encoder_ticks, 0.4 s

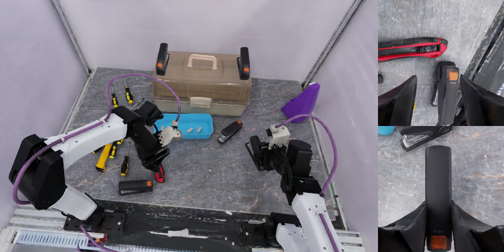R joints -2 44 23 -13 -18 -10, 259 -263 124, 80 30 -53, 33 -94 -3, 29. L joints -32 87 62 -55 24 29, 197 117 109, -8 -43 -90, -88 -39 27, 53. Camera -127 -19 854, 55 3 -83, 7 -100 1
2023,2548,2315,1895,1838,1931,29,1682,3035,2754,1422,2318,2380,53

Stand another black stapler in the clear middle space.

1850,2606,2388,1903,1694,1850,0,1636,3016,2758,1375,2238,2387,54
